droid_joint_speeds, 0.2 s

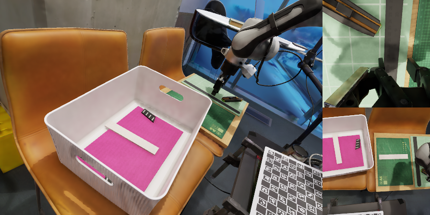R joints -34 50 0 -92 2 142 -36, 570 -374 61, 1 3 -100, -1 100 3, 42. Camera 455 442 440, 33 -73 -60, -77 -57 27

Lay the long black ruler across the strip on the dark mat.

[0.00, 0.00, 0.00, 0.01, 0.00, -0.01, 0.00, 0.51]
